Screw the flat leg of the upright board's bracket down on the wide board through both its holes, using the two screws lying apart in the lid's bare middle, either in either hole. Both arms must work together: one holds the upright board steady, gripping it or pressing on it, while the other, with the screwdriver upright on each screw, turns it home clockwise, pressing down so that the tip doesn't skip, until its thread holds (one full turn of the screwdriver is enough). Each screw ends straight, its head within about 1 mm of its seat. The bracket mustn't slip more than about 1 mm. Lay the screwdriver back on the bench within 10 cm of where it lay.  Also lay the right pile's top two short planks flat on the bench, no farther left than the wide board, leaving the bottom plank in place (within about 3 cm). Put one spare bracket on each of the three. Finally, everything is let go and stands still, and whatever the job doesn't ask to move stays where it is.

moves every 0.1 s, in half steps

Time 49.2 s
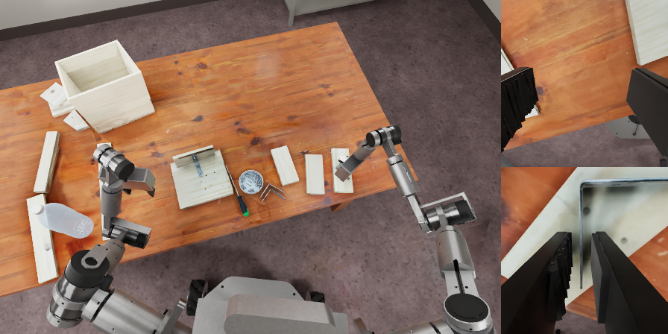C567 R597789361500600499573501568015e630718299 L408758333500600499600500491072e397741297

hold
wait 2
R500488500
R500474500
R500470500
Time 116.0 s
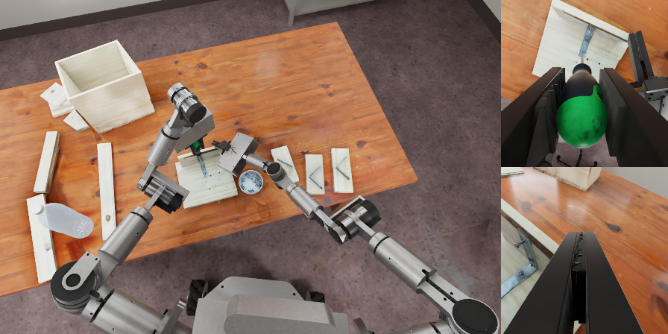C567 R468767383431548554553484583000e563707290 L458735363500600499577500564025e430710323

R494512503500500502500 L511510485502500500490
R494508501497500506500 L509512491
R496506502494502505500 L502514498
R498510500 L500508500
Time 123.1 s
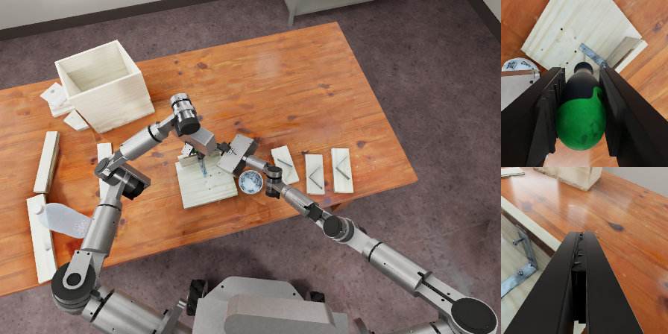C567 R468769383429546554553485583000e559703290 L459742363501600501416500554025e405699329

hold
hold
L506496499
L514492501
L508484501
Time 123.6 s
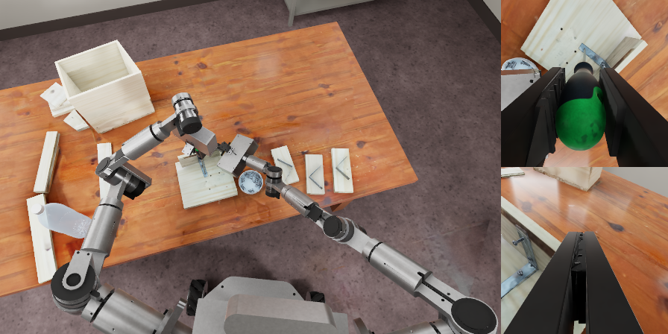C567 R468769383429546554553485583000e559703290 L459742363500600501416500554025e406699329

L502476500
L494474503502454496490
L486474505501408492490
L490486505502400496490
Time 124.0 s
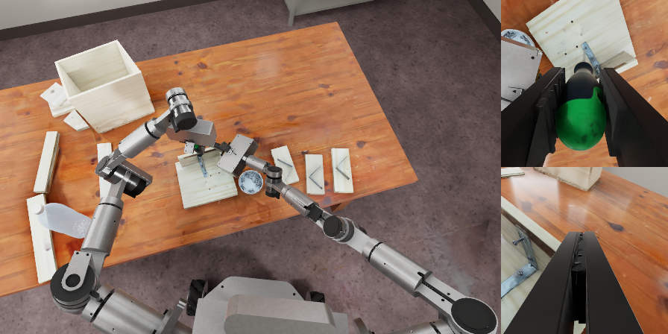C567 R468769383429546554553485583000e559703290 L458737363502600502401502511025e407698329

L497498506500400500490
L499500506500400500490
L501502506500400498490
L501502506500400498490
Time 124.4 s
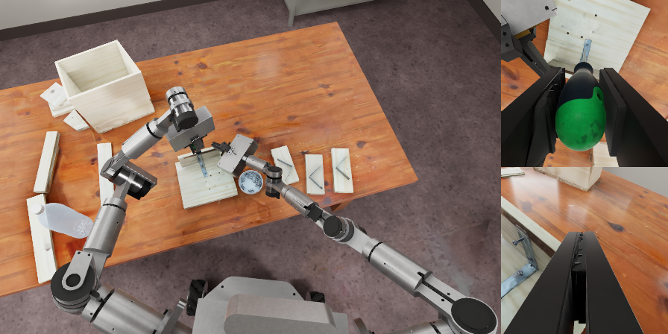C567 R468769383429546554553485583000e559703290 L457736365501600503417503445025e409700329

L498500504500400500490
L498500504500400500490e532518495
L501500506500400500490e534518495
L502502504500402500490
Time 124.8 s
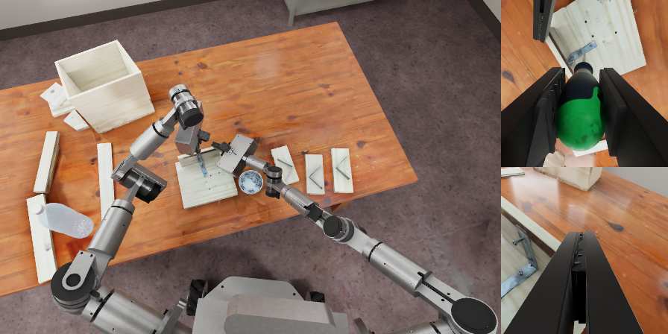C567 R468769383429546554553485583000e559703290 L457737366497600503492502400025e416703328

L500500504500400500490
L501500506500400498490
L501500506500400498490
L498500504500400500490
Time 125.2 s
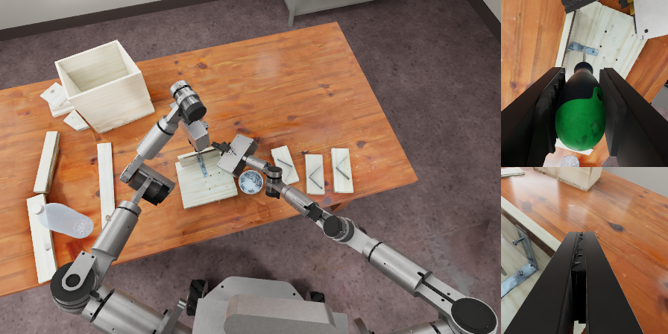C567 R468769383429546554553485583000e559703290 L456737367497600501558502419025e420705327

L498500504500400500490
L501500506500402500490
L501500506500400500490
L500500504500400500490
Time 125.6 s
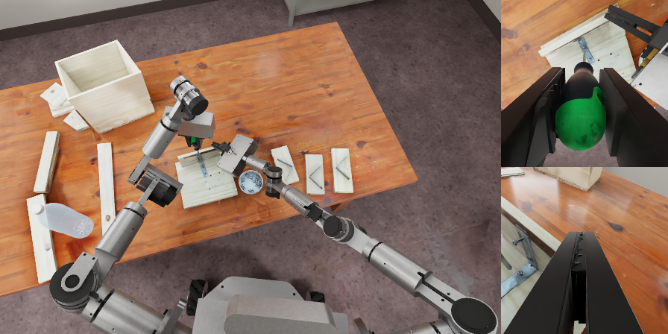C567 R468769383429546554553485583000e559703290 L456737369497600498600503495025e426706326

L500500504500400498490
L500500504500400498490
L500502504500400500490
L500506504500448500490
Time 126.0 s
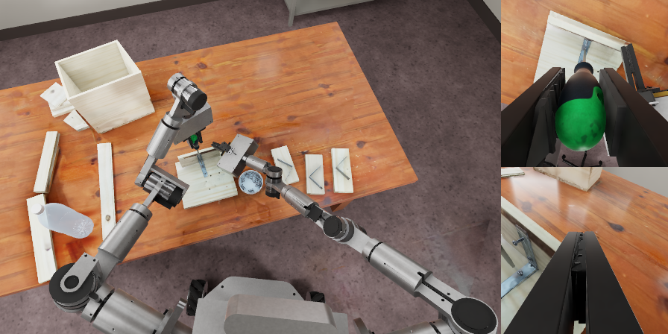C567 R468769383429546554553485583000e559703290 L455737370499600497578503562025e430707325

L498510502500492500490
L498506502
hold
hold
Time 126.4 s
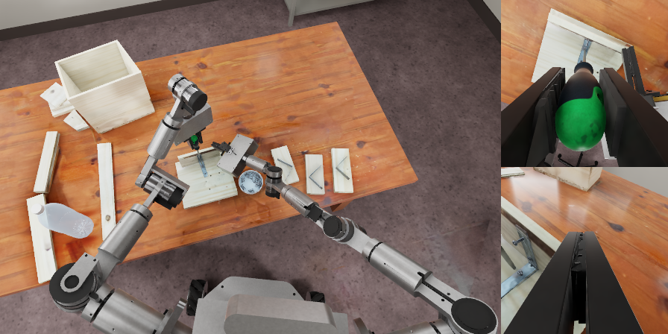C567 R468769383429546554553485583000e559703290 L455738370499600497577503564025e430707325

hold
L498508502
L497516506
L498512504
L500508500
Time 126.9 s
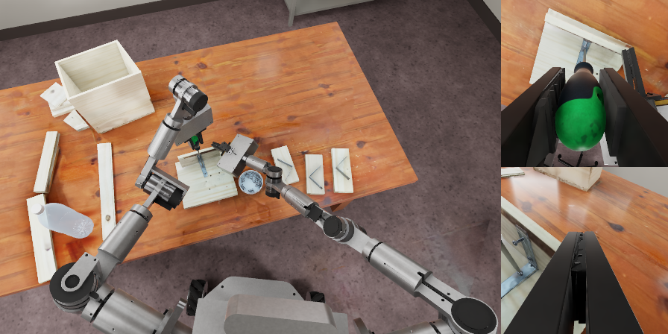C567 R468769383429546554553485583000e559703290 L455740370499600497577503564025e430708324

L500504500
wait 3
L498502500
L496502498
L496502498
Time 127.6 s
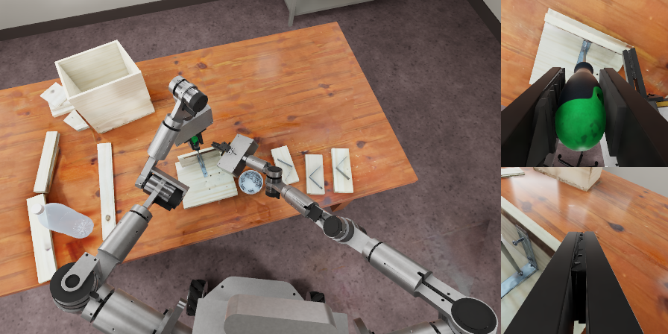C567 R468769383429546554553485583000e559703290 L455741370499600496577503563025e430709324

hold
hold
hold
L498504500
L498508500
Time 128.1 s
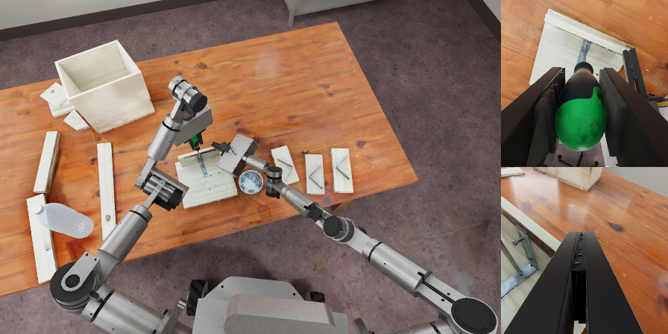C567 R468769383429546554553485583000e559703290 L455741370499600497577502563025e430709324

L498506498
hold
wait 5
L498502500
L494502499
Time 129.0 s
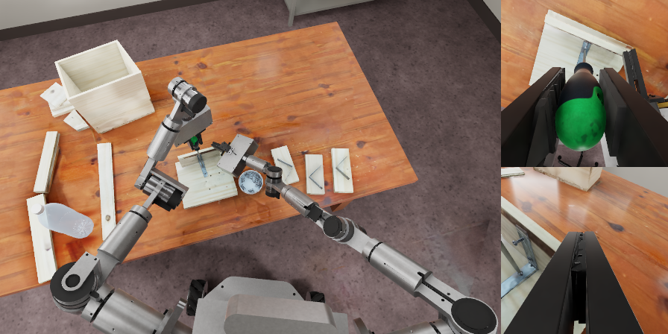C567 R468769383429546554553485583000e559703290 L455741370500600497577502563025e429709324

L494502499
L494502499
L500500500
L504502502
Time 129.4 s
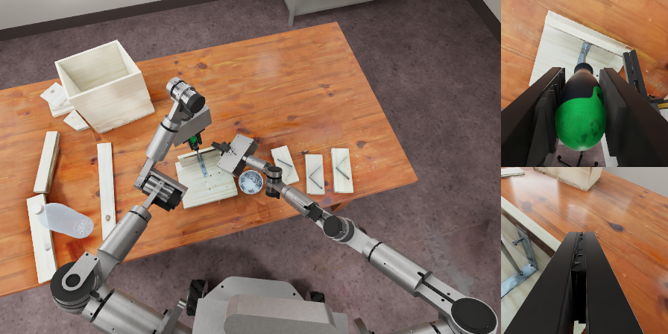C567 R468769383429546554553485583000e559703290 L454741371500600498577502563025e429710324

hold
hold
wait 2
L500504498500500502490
L500506500502500504490
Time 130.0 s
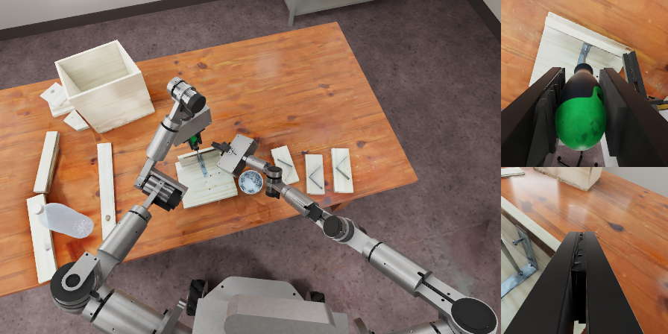C567 R468769383429546554553485583000e559703290 L454741371500600498577502563025e429710324

L498504500502546502490
L498502500500592500490
L496502500500600500490
L498502500500600502490
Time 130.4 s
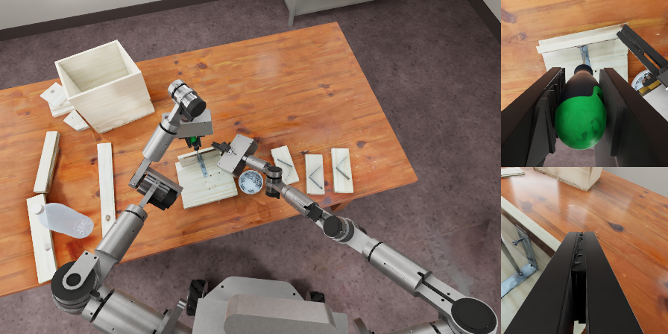C567 R468769383429546554553485583000e559703290 L455741371498600501600502502025e424709325

L498504500500598502490
L498502500498598500490
L496502498498600502490
L496502498500602502490
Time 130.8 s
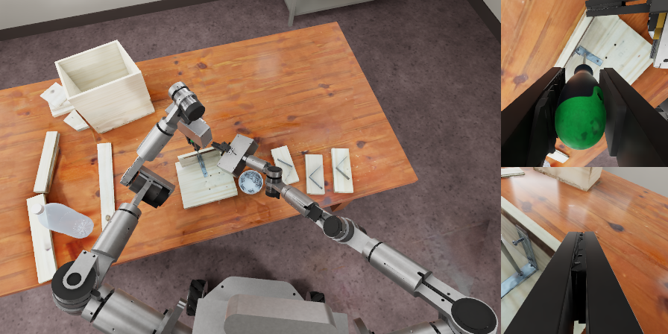C567 R468769383429546554553485583000e559703290 L455742371499600502571503430025e419707326

L496502500500554500490
L498502500500506500490
hold
hold
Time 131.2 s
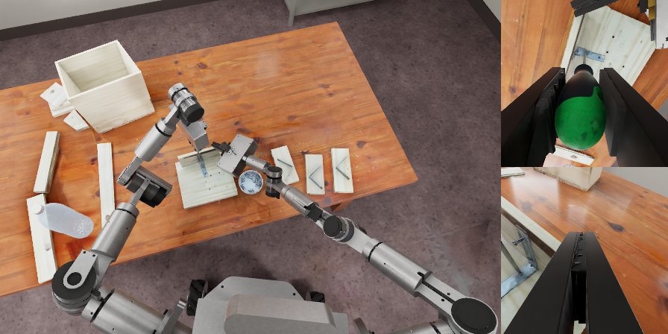C567 R468769383429546554553485583000e559703290 L455742371499600502560503420025e418707326

L498504500
L500508500
L500506500500546500490
L500502498498592500490
L496502498498600502490
L498502498500600502490
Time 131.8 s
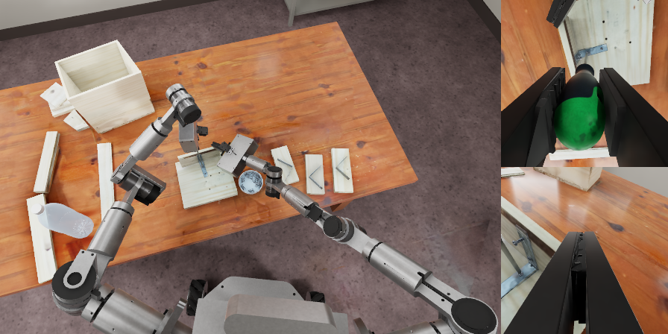C567 R468769383429546554553485583000e559703290 L455742371500600503510503401025e413706327

L498502500500598500490
L496502500500598500490
L496502498500600500490
L496502498500600502490
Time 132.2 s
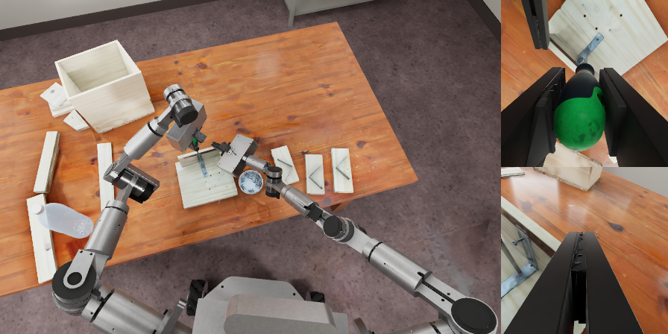C567 R468769383429546554553485583000e559703290 L455742371502600504443504418025e409704328

L500500500500500500490
L500500500500500500490
L504504498500542500490
L500500500500508500490
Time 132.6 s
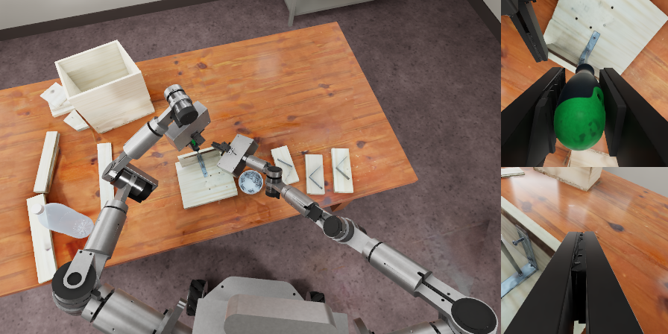C567 R468769383429546554553485583000e559703290 L455742371502600503433504426025e409703328

hold
hold
L498502498
L494504497498500502490
L496504496498542502490
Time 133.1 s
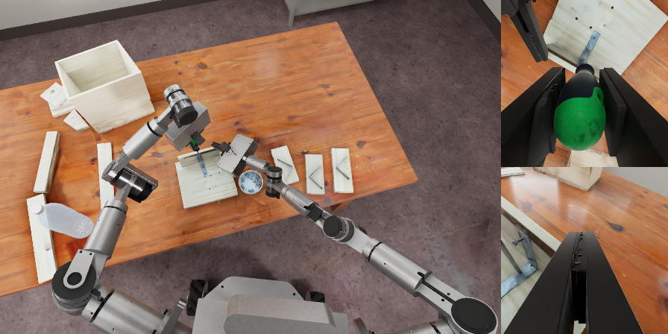C567 R468769383429546554553485583000e559703290 L455742371502600503428504430025e408703328

L500502498498582500490
L498502500498586500490
L496500500500588500490
L496500498500588500490
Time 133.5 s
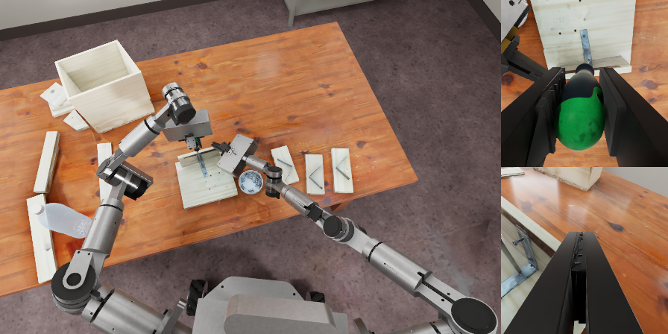C567 R468769383429546554553485583000e559703290 L455742370504600501400504491025e406700329

L496502500500588500490
L498500500500588500490
L498500500500588502490
L498502500500548502490
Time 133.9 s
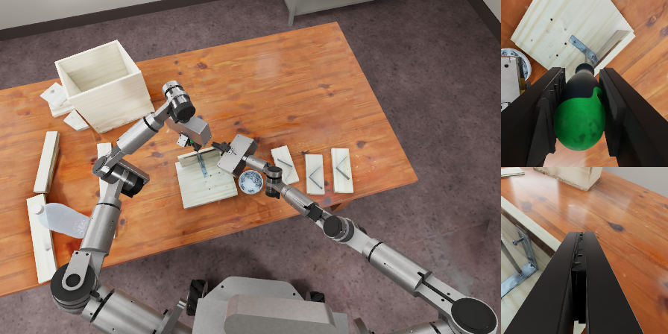C567 R468769383429546554553485583000e559703290 L455742370503600499415503553025e405697329

L498502500500506500490
hold
hold
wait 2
L502496498
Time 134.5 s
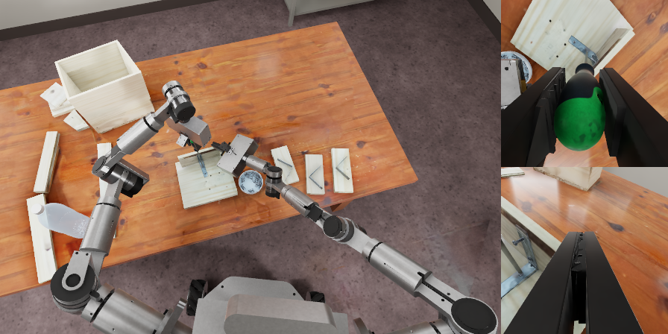C567 R468769383429546554553485583000e559703291 L455742370504600499416503554025e404697329

L505492493
R498496502 L504484496
R496490502 L500476500
R496488504 L500476500
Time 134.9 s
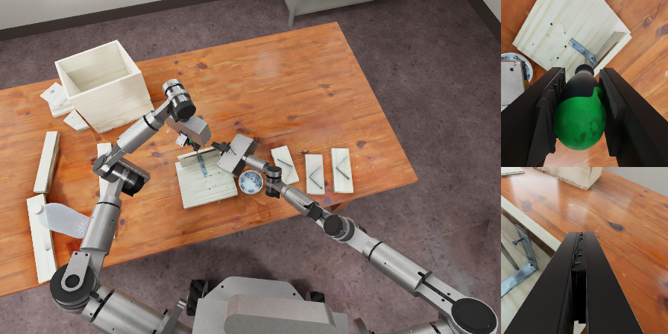C567 R468769383430547554553485583000e559702291 L455740369502600499416502554025e405696330

R497484506 L500480500
R496474504 L502482504500458500490
R498466502 L504484504500416500490e508492503
R534462481491504495500 L511486505500408500490
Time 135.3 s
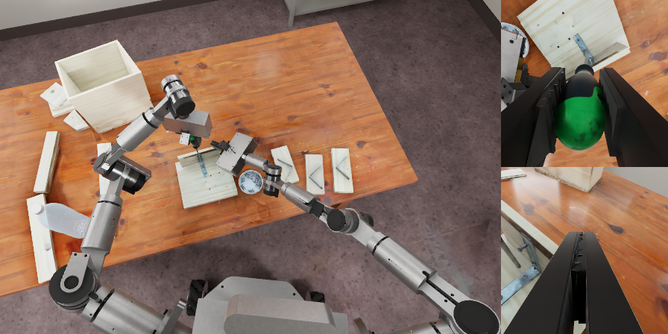C567 R467766383430548553553486584000e561697294 L455736370502600499403503523025e406694330

R571458467481510490500 L515486507500408502490
R631464463472522483500e497286506 L531490505502408502490
R670470455464530477500e503286490 L545494504504410502490
R676468455467530475500e512316477 L558498492512410501490
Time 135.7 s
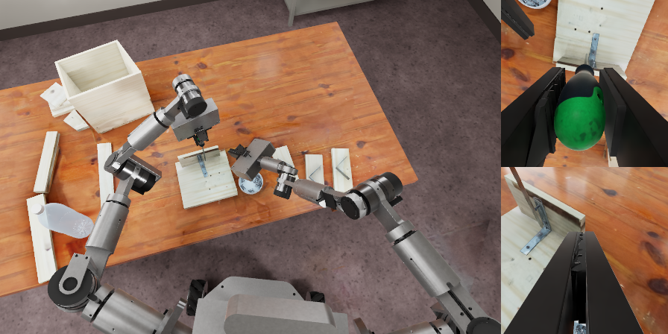C567 R490761373442566549562497578000e561661296 L462734371500600504417502444025e415694330

R626456454476522482500 L569504481520410500490
R604464450477522486500 L574512471526412497490
R604466450477522486500 L577518460532412497490
R605472448476522484500 L574526451539412492490e577564460
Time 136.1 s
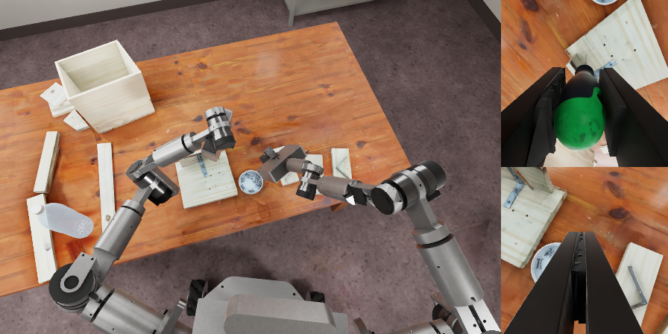C567 R517756362461581543576501565000e569638293 L478736365492597525475522406025e428702326

R604468454479524486500 L569532443545416488490e579572448
R596472453483524486500 L560542436548418479490
R592476455485522485500 L552546435552420475490
R552482473491512493500e536468497 L540556436551424467490
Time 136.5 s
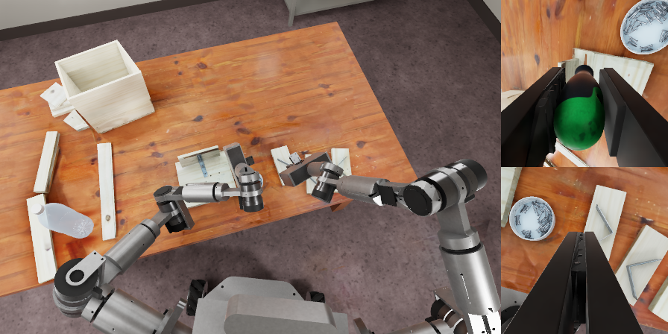C567 R539751352479590537586500550000e577626289 L489744353483583553542555427025e442718312

R513488491496504498500e524486504 L532558437554428461490
R499496492 L520564442552434457490
R494498499 L511564453551436451490e506556433
R492498499 L508562457545440445490e499544444
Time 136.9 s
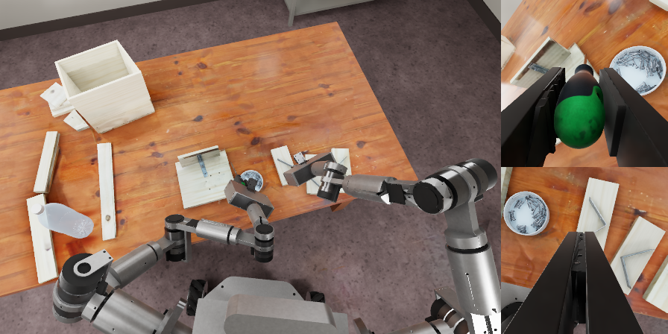C567 R541751351480591536587499549000e580624290 L493756342476565572587548486025e446732296

R492498499 L505554467544444439490
R494498499 L500544476536446436490
R494498499 L496534482530448435490
R496498498 L497516490514470462490e499508488
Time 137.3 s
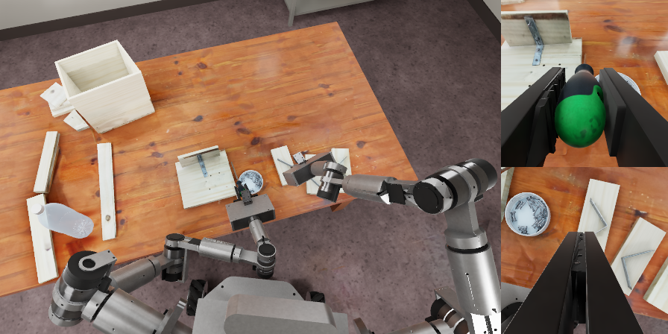C567 R540751351480591536587500549000e580624290 L494764337474556579595502530025e446740285

L498506496501494494490e499494510
hold
hold
hold
L500514498
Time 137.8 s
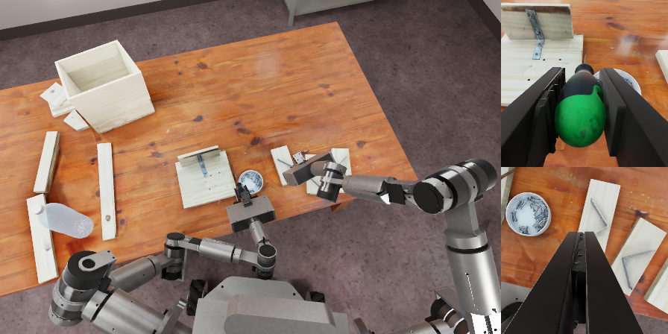C567 R540750351480591536587500550000e580624290 L494765337474557578595501531025e446739286

L500528496
L503538490
L504542483e498498504
L504546480e499496506
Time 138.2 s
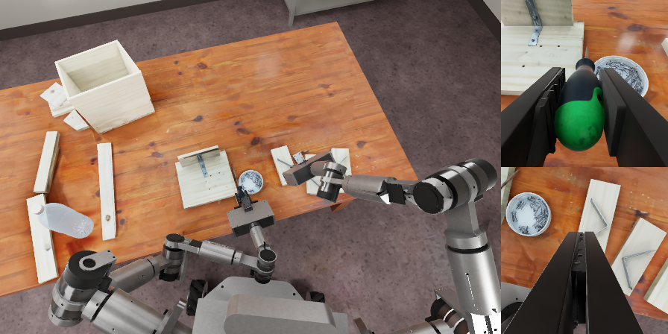C567 R540750351480591536587500550000e580624290 L495773334474556579595500532025e445740284

L506544481
L506540483
L503536486
L501526490e501496508
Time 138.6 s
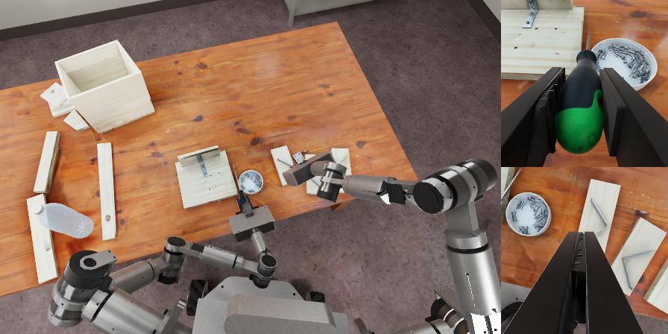C567 R540750351480591536587500550000e580624290 L496781332474556579595500532025e446741282

L501516494e502492516
L502506500
L500500500
hold
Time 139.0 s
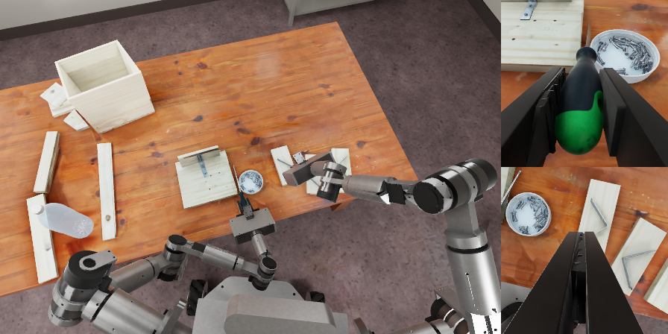C567 R540750351480591536587500550000e580624290 L496783331474556579595500532025e446740283

hold
L496510496
L493520495
L495526494
L499532492e500498504
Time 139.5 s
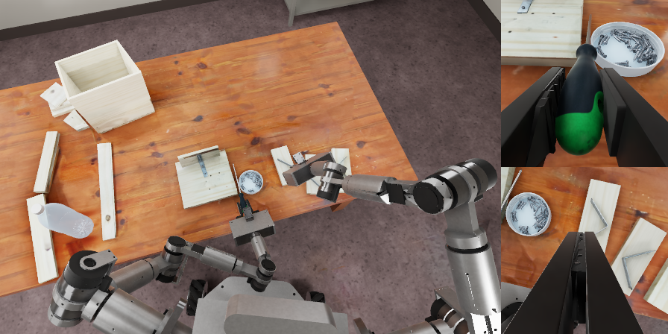C567 R540750351480591536587500550000e580624290 L496786330475556579595500531025e446741282

L499530494e503494508
L500522498
L500512498
hold
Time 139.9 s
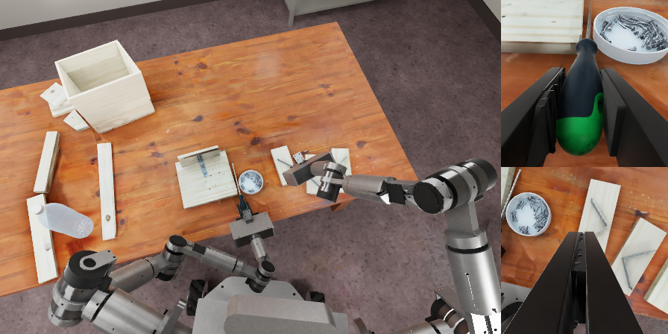C567 R540750351480591536587500550000e580624290 L496790329474555579595500531025e446740283

hold
hold
L500500500500502500521
L500500500500502500521
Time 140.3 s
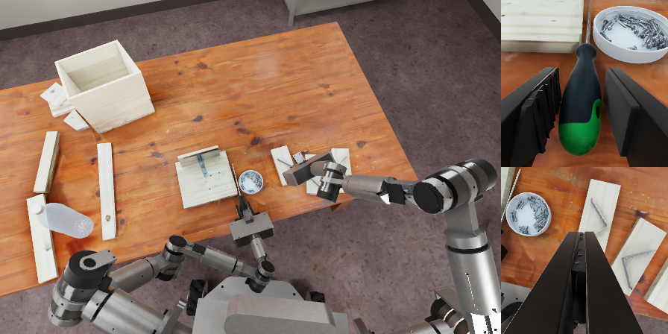C567 R540750351480591536587500550000e580624290 L496791329475556579595500531040e446740283

L500500498500500500510
hold
hold
hold
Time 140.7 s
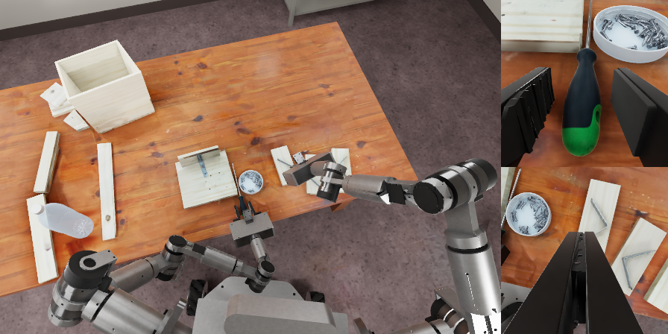C567 R540750351480591536587500550000e580624290 L496791329475556579595500531046e446740283

L500484498
L501468494
L505458489
L505450489
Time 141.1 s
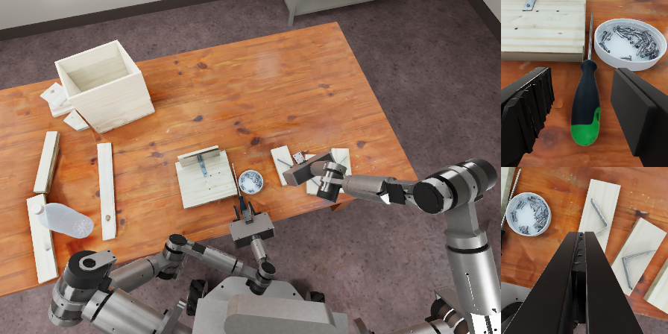C567 R540750351480591536587500550000e580624290 L495785327474556579595501531046e446740284

L507438487e514478525
L509430485e521474528
L509428487
L509432485
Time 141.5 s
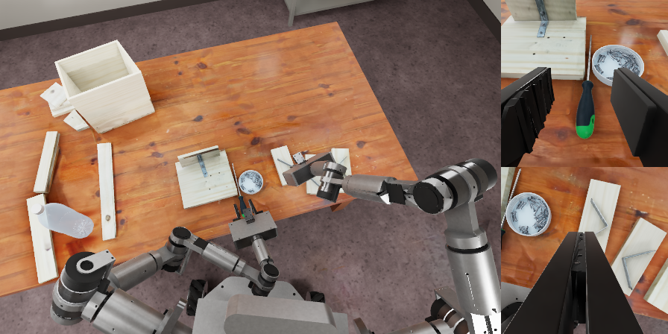C567 R540750351480591536587500550000e580624290 L496771325474555579595501531046e450735288

L505456491
L504480496
L502492498e505488514
Le503490512
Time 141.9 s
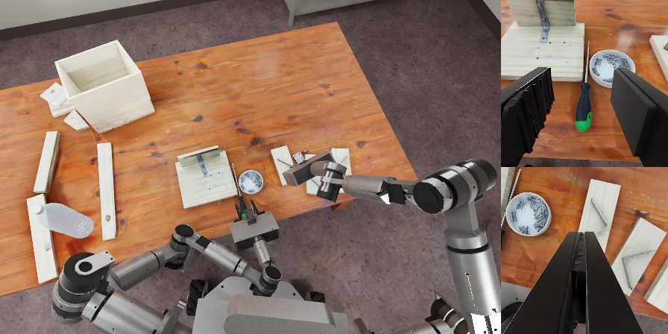C567 R540750351480591536587500550000e580624290 L497765323474556579595500531046e452733290

hold
hold
hold
R500500500500500500540 L490512543498500498460
